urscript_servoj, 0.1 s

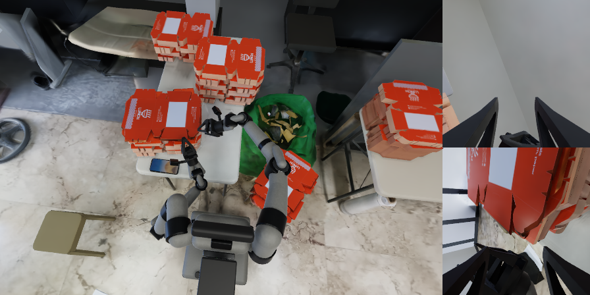R joints -72 8 -63 -56 133 56 4, 490 144 258, -3 83 -56, 21 -54 -81, 58. L joints 19 33 -29 -131 90 -65 -35, 417 225 278, 62 35 70, -61 -35 71, 40. Camera -35 14 1244, 41 2 -91, 10 -99 2
servoj([-1.2538, 0.1373, -1.0940, -0.9742, 2.3295, 0.9845, 0.0773]) # right
rq_move(90) # right
servoj([0.3251, 0.5778, -0.4984, -2.2878, 1.5680, -1.1260, -0.6147]) # left
rq_move(143) # left

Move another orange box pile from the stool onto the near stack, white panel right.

servoj([-1.2376, 0.2077, -1.1005, -1.0301, 2.3303, 0.9908, 0.0191]) # right
rq_move(91) # right
rq_move(142) # left
